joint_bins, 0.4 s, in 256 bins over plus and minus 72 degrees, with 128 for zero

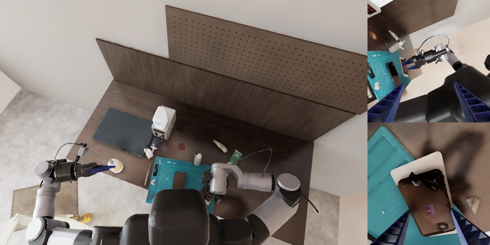R joints -57 -69 68 -136 -66 80 41, 222 -187 22, 3 -2 -100, -75 -66 0, 69. L joints -11 68 -7 -66 160 101 124, 300 289 240, 12 -99 4, -34 0 94, 85. Camera 67 -30 1216, 42 -2 -91, -3 -100 1

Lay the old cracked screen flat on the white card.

128 128 128 128 129 128 128 211 128 128 128 128 128 128 128 211
